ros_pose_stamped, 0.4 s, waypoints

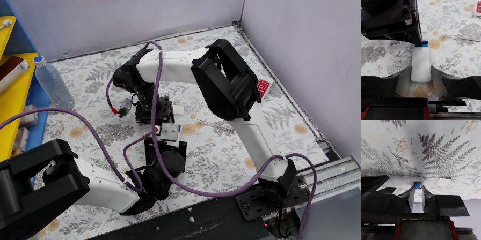R 307 -100 30, -5 -12 -99, 92 -39 0, 20. L 224 -74 23, 85 -40 -36, -42 -91 0, 54. Camera -137 3 702, 55 -17 -82, -31 -95 0
right_pose: {position: {x: 0.3072, y: -0.1004, z: 0.0301}, orientation: {x: 0.833, y: 0.550, z: -0.055, w: 0.039}}
right_gripper: {position: 0.0197}
left_pose: {position: {x: 0.2235, y: -0.0741, z: 0.0234}, orientation: {x: 0.804, y: -0.178, z: 0.553, w: 0.124}}
left_gripper: {position: 0.0544}

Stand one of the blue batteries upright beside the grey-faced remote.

right_pose: {position: {x: 0.3060, y: -0.1015, z: 0.0280}, orientation: {x: 0.836, y: 0.545, z: -0.055, w: 0.038}}
right_gripper: {position: 0.0188}
left_pose: {position: {x: 0.2264, y: -0.0709, z: 0.0219}, orientation: {x: 0.808, y: -0.177, z: 0.549, w: 0.118}}
left_gripper: {position: 0.0396}
